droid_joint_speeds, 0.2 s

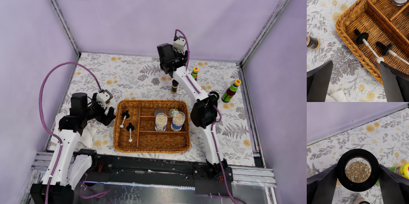R joints 31 137 134 -37 56 27, 563 -117 214, 80 -48 -35, -48 -87 10, 62. L joints -1 46 42 -38 32 24, 232 232 171, 63 -52 -58, -63 -77 1, 75. Camera -156 2 990, 49 2 -87, 6 -100 2

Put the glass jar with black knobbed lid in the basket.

[0.17, -0.33, -0.24, 0.06, -0.10, -0.13, 0.75, 0.00, 0.00, 0.00, 0.00, 0.00, 0.00, 0.11]
